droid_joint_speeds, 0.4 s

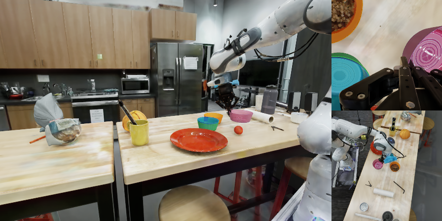R joints -24 -6 9 -122 -7 104 -124, 440 -148 95, -24 -7 -97, -90 -35 25, 2. Camera -40 654 330, 78 -58 -24, -60 -80 -1

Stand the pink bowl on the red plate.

[0.11, -0.02, 0.12, -0.01, 0.06, -0.03, 0.17, 1.00]
